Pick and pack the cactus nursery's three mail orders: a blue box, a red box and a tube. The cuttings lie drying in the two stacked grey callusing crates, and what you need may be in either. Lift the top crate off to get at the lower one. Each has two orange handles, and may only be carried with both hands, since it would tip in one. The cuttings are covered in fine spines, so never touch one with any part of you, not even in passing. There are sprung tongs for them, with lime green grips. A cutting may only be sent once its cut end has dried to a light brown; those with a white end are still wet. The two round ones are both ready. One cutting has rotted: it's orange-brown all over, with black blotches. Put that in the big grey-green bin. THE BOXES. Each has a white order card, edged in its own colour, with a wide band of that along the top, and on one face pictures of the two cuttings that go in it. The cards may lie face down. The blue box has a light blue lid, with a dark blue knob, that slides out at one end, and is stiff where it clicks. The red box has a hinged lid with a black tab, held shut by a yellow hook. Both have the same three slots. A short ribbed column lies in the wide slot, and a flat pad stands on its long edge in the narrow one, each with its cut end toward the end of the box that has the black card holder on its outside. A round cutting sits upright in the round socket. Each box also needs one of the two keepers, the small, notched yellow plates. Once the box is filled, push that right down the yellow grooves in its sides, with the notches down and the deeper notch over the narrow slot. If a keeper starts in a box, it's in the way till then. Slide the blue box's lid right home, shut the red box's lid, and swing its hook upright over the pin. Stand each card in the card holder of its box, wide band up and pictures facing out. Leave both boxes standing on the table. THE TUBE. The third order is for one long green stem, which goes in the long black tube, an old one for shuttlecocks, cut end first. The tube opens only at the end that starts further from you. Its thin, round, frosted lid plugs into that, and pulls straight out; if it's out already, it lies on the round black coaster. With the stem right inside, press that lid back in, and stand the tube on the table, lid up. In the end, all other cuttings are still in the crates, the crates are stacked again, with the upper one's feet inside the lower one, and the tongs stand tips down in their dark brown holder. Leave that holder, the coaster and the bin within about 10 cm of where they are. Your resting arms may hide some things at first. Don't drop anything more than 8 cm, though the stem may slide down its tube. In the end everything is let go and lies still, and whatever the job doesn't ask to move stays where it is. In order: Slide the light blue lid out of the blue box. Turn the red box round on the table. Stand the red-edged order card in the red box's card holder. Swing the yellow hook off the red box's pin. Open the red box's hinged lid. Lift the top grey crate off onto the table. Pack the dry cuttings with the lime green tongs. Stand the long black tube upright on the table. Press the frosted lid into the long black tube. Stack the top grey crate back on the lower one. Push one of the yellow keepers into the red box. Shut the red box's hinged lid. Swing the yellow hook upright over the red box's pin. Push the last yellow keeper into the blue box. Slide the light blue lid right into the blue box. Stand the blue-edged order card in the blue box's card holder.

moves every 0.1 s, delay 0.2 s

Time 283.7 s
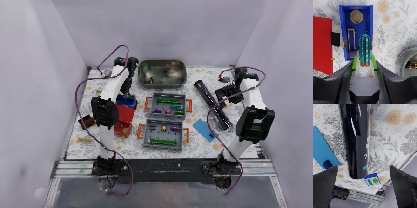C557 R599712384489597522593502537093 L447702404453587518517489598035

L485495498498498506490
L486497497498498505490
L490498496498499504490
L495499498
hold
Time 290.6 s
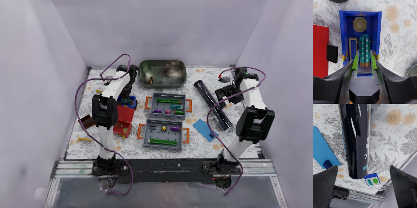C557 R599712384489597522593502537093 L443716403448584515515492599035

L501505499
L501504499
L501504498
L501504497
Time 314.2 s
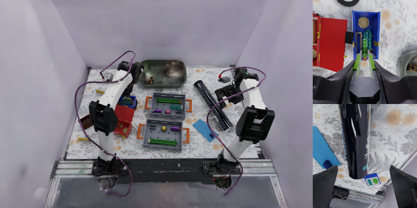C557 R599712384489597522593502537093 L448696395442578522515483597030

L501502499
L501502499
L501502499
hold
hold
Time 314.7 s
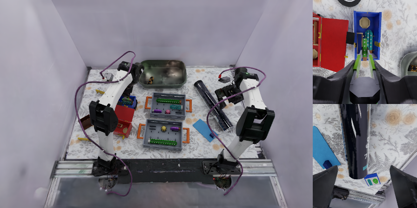C557 R599712384489597522593502537093 L448697394442578521515484598030

hold
L499502500498500499490
L497503499496499499490
L498503499496499499490
L499502500497500499490
L502497501
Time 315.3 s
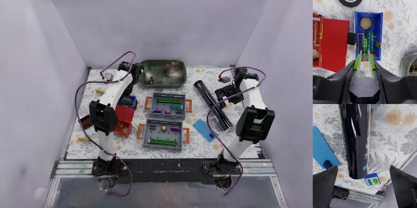C557 R599712384489597522593502537093 L446699394441578518514488598030

L503494501501501497490
L503497502500501497490
L503499503499501498490
L503502504
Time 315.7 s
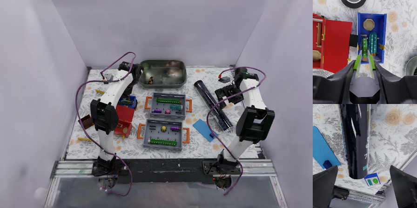C557 R599712384489597522593502537093 L446700394441579517514489598030

L502502504
L502504504498500499490
L502505504
L503507505497500499490
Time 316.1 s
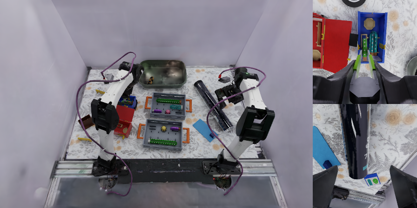C557 R599712384489597522593502537093 L447700394441579516514491599030

L503506504
L503504504498500499490
L502504503
L502504504499500500490
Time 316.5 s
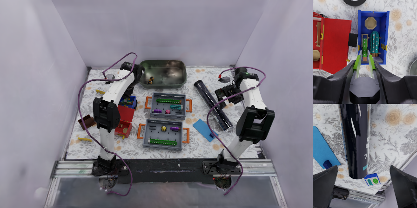C557 R599712384489597522593502537093 L447704395440579513514494599030

L502503504
L502505504498500500490
L502505504
L502505505499500500490
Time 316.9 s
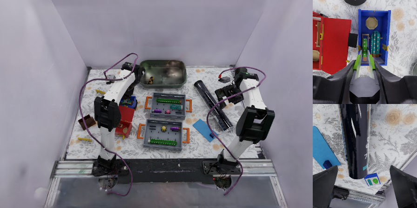C557 R599712384489597522593502537093 L447706395439579511514497599030

L502503504
L502504504499500499490
L503504505499500500490
L503505505498500500490
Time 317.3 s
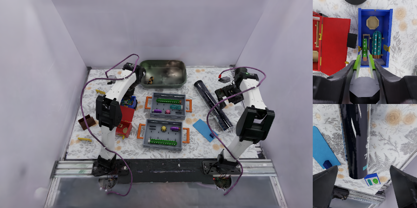C557 R599712384489597522593502537093 L447708396439578509514499599030

L503504505
L502501502
L501497500
L501495500
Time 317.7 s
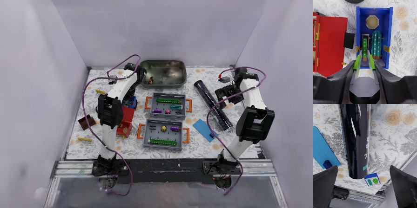C557 R599712384489597522593502537093 L448711397438578508514501599030

L501495500
L501495500
L501495500
L500497499
L500499497
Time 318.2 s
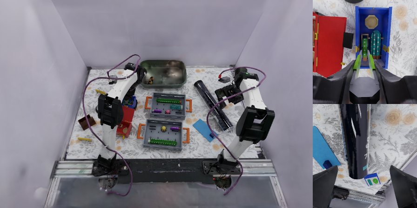C557 R599712384489597522593502537093 L448710398438578509514500599030

L499500496
L499501496
L498500496
L498500496
L498500496
L498500496
L498500496
L498500496
L498500496
L498500496
L498500496
L498500496
L498500496
L499500496
L499500496
L499500496
L499500496
L499503496
L499506497
L499509497
L499508498
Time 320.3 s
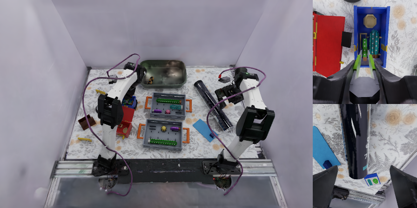C557 R599712384489597522593502537093 L448710398439579509514500599030

L500509501499500499490
L501509503
L501512503
L501511503
